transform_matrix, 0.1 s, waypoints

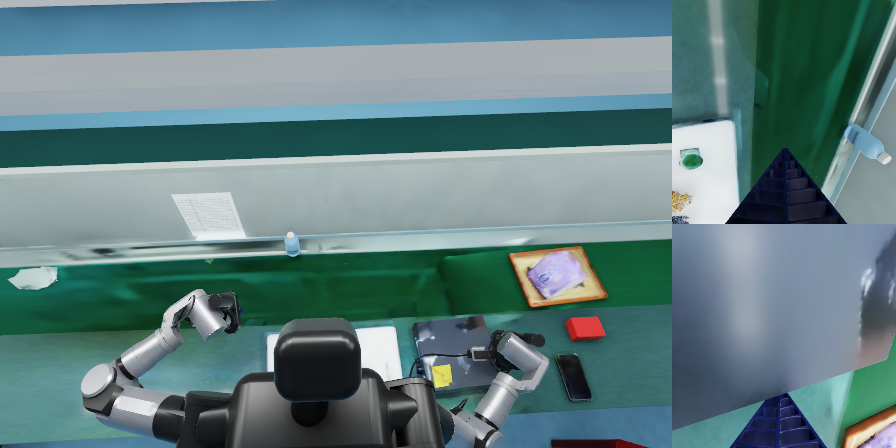R 265 -607 46, 35 -5 -94, 94 6 35, 0. L 379 240 190, 39 -7 -92, 91 15 38, 0. Camera -139 -49 1429, 56 -2 -83, -5 -100 0
right matrix: -0.038 0.936 0.350 0.265 0.997 0.058 -0.047 -0.607 -0.064 0.347 -0.936 0.046; gripper: 0.000
left matrix: -0.109 0.914 0.392 0.379 0.986 0.149 -0.072 0.240 -0.124 0.378 -0.917 0.190; gripper: 0.000

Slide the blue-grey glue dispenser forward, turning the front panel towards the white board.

right matrix: -0.029 0.936 0.350 0.265 0.999 0.037 -0.017 -0.584 -0.029 0.349 -0.937 0.037
left matrix: -0.111 0.913 0.392 0.379 0.987 0.149 -0.068 0.241 -0.120 0.379 -0.918 0.190
